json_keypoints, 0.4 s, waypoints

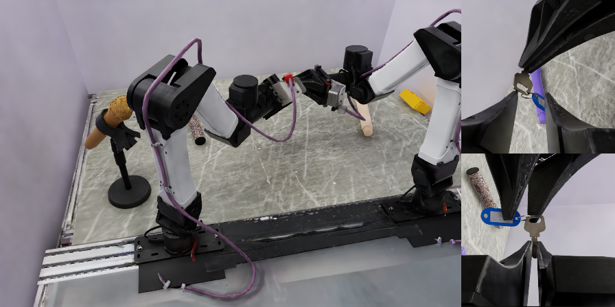R 337 -42 196, -4 100 -3, 4 3 100, 6. L 319 -1 184, 64 -77 1, -57 -48 -67, 33. Camera -489 273 687, 75 -13 -65, -18 -98 -1
{"right": {"points": [341.9, -161.5, 198.6, 336.7, -41.9, 182.3, 337.9, -41.2, 208.7]}, "left": {"points": [242.2, 91.5, 183.2, 303.6, -13.6, 166.4, 333.8, 11.7, 201.8]}}

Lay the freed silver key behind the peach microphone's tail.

{"right": {"points": [341.9, -161.4, 198.5, 336.8, -41.8, 185.5, 337.7, -41.3, 205.5]}, "left": {"points": [243.2, 93.1, 183.6, 305.0, -12.0, 168.1, 335.4, 14.3, 203.4]}}
